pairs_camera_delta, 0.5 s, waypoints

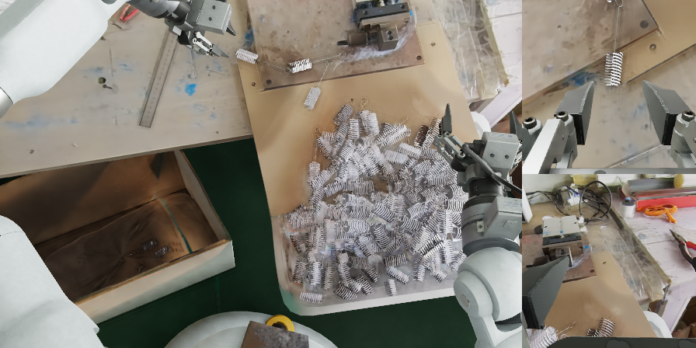R 344 -104 975, 11 -85 51, 99 11 -3, 98. L -60 -237 1123, 52 23 82, -27 96 -9, 43. Camera 1090, 0 -25 -97

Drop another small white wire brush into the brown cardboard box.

L: position x=+27 y=+11 z=+50 rotation rx=-0.1 ry=+0.2 rz=+0.8 grip=-7
